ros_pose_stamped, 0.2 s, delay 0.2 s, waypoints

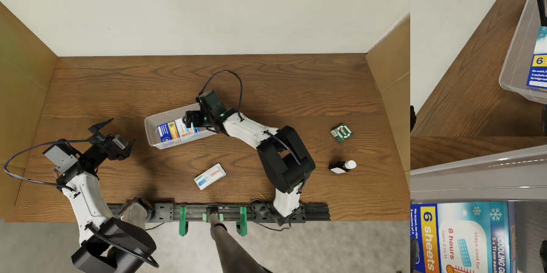R 375 76 65, 28 58 -77, 26 -82 -52, 93. L 273 317 203, 83 -45 -34, -55 -56 -62, 94. Camera 42 19 838, 32 1 -95, 0 -100 -1
right_pose: {position: {x: 0.3755, y: 0.0764, z: 0.0645}, orientation: {x: -0.937, y: -0.083, z: -0.175, w: 0.292}}
right_gripper: {position: 0.0933}
left_pose: {position: {x: 0.2734, y: 0.3168, z: 0.2032}, orientation: {x: -0.672, y: 0.465, z: -0.573, w: 0.063}}
left_gripper: {position: 0.0940}

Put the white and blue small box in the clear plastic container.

right_pose: {position: {x: 0.3720, y: 0.0652, z: 0.1096}, orientation: {x: -0.930, y: -0.086, z: -0.191, w: 0.301}}
right_gripper: {position: 0.0944}
left_pose: {position: {x: 0.2658, y: 0.2957, z: 0.1977}, orientation: {x: -0.691, y: 0.473, z: -0.543, w: 0.062}}
left_gripper: {position: 0.0944}
